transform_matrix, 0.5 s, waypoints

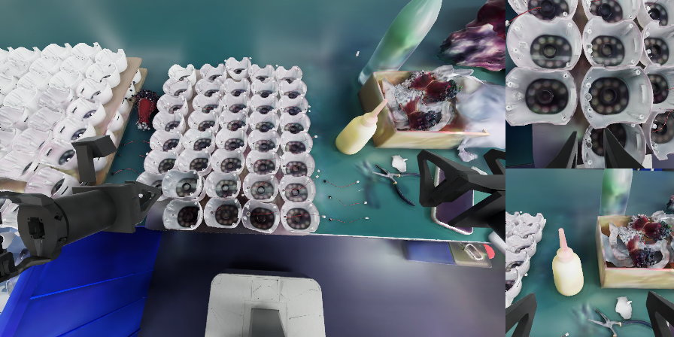R 438 -247 191, 94 0 -35, 1 -100 2, 89. L 395 245 96, 49 -20 -85, -3 -98 22, 21. Camera 312 39 424, 40 4 -92, 4 -100 -2
right matrix: 0.346 0.012 0.938 0.438 0.021 -1.000 0.005 -0.247 0.938 0.018 -0.346 0.191; gripper: 0.089
left matrix: 0.873 -0.034 0.486 0.395 0.076 -0.976 -0.205 0.245 0.481 0.216 -0.850 0.096; gripper: 0.021

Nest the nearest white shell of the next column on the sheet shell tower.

right matrix: 0.346 0.012 0.938 0.437 0.021 -1.000 0.005 -0.245 0.938 0.018 -0.346 0.190
left matrix: 0.865 -0.053 0.499 0.369 0.041 -0.984 -0.174 0.244 0.500 0.171 -0.849 0.071; gripper: 0.022
